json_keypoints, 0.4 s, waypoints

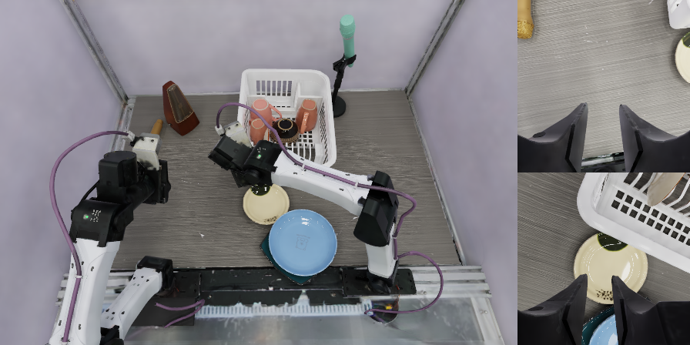R 264 60 192, 62 14 -77, 38 -92 13, 25. L 197 272 267, 76 -12 -64, -16 -99 0, 33. Camera -176 16 958, 50 1 -87, -1 -100 -2
{"right": {"points": [189.5, 42.7, 284.5, 255.6, 80.9, 189.1, 272.7, 39.2, 195.1]}, "left": {"points": [105.6, 287.1, 343.0, 192.6, 246.1, 266.5, 201.2, 298.3, 266.7]}}

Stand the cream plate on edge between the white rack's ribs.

{"right": {"points": [88.0, 101.0, 179.0, 171.0, 111.4, 89.8, 193.2, 83.6, 119.3]}, "left": {"points": [105.5, 288.6, 342.6, 192.6, 247.1, 266.6, 201.5, 298.8, 266.7]}}
